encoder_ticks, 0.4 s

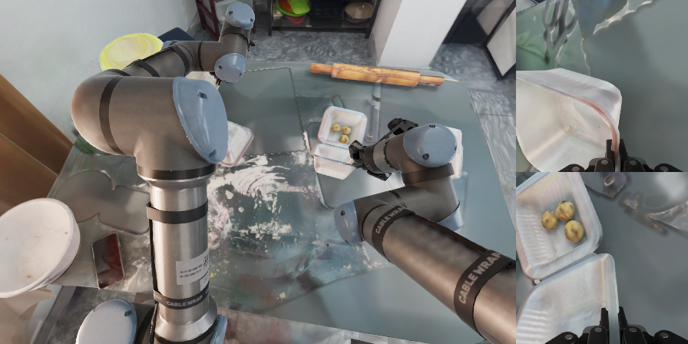R joints -65 -96 -134 -13 90 58, 516 -187 106, 41 19 -89, -46 -80 -38, 10. L joints -86 -133 -71 -53 114 12, 801 305 106, 18 41 -89, -6 -90 -43, 6. Camera 65 -25 781, 49 15 -86, 19 -98 -6
1313,959,524,1895,3072,2705,10,1067,529,1237,1450,3344,2179,6

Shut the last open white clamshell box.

1211,894,798,1446,3235,2649,0,1118,661,969,1834,3220,2180,0
